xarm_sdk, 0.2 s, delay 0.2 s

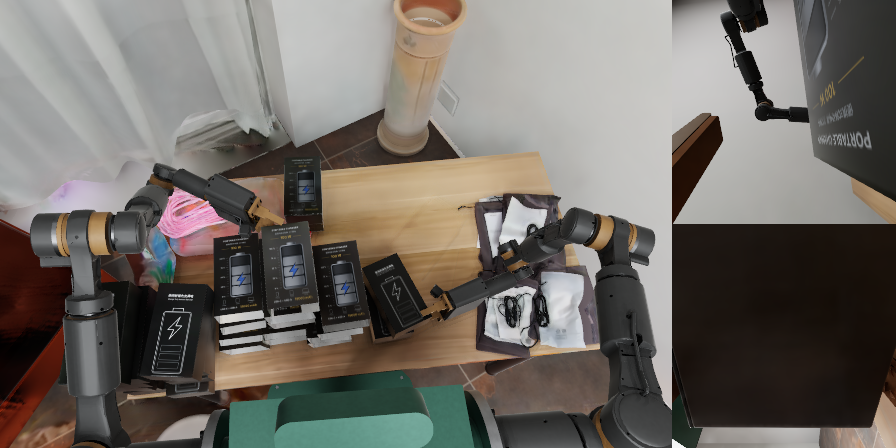R 286 -208 87, -31 95 -1, 2 0 -100, 72. L 437 110 326, -50 -86 -6, 10 1 -99, 56. Camera 24 15 1162, 44 -2 -90, -7 -100 -1
right.set_servo_cartesian([286.2, -207.5, 87.0, -90.3, -0.8, 18.3])
right.set_gripper_position(845)
left.set_servo_cartesian([436.6, 110.0, 326.2, -93.7, 4.7, 149.5])
left.set_gripper_position(662)

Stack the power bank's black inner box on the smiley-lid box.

right.set_servo_cartesian([287.6, -212.0, 86.9, -90.4, -0.7, 18.3])
right.set_gripper_position(850)
left.set_servo_cartesian([441.8, 112.7, 326.2, -93.8, 4.7, 150.4])
left.set_gripper_position(737)
